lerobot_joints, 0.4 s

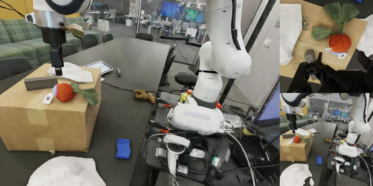R joints 21 23 -2 -97 1 119 -19, 619 223 385, -3 0 -100, -61 79 2, 84. Camera 192 656 651, 16 -84 -52, -95 -27 15
{"j1.pos": 21.2, "j2.pos": 23.2, "j3.pos": -1.8, "j4.pos": -96.8, "j5.pos": 1.1, "j6.pos": 119.2, "j7.pos": -18.9, "grip.pos": 99}

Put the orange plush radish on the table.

{"j1.pos": 23.2, "j2.pos": 22.5, "j3.pos": -2.3, "j4.pos": -100.4, "j5.pos": 0.5, "j6.pos": 123.5, "j7.pos": -11.4, "grip.pos": 99}
